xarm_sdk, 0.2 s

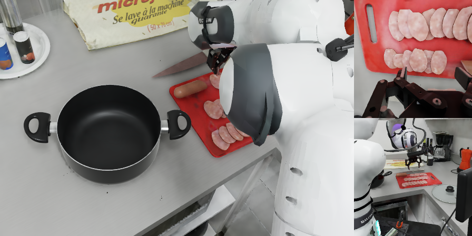R 732 -80 76, 8 -12 -99, -42 90 -14, 87. Camera 9 199 857, 57 -12 -81, -6 -99 10
arm.set_servo_cartesian([732.2, -80.2, 76.1, -171.9, 1.2, -154.9])
arm.set_gripper_position(843)

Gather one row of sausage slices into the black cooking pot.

arm.set_servo_cartesian([743.3, -78.8, 58.8, -170.3, -0.3, -154.5])
arm.set_gripper_position(850)
